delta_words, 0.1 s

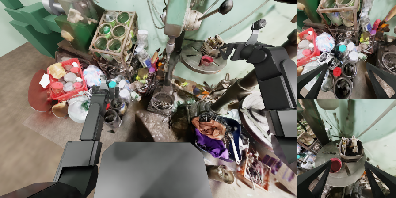R 396 300 461, -14 41 90, 99 0 16, 85. L -254 522 382, -11 56 82, 99 15 3, 99. Base. Camera 935, 0 87 50, 100 0 0

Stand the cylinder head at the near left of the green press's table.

R right 2 down 6 away 19 tipnear 1 open 1
